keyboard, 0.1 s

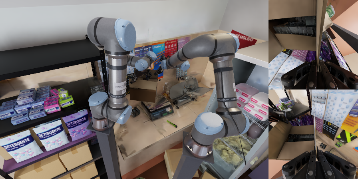R 202 666 1147, -68 73 9, 22 9 97, 4. L -23 662 997, -49 86 17, -22 6 -97, 4. Camera 748, 0 60 80, 100 0 0

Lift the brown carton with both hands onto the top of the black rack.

R> a1 r6 x4 L> a2 r6 w1 x4
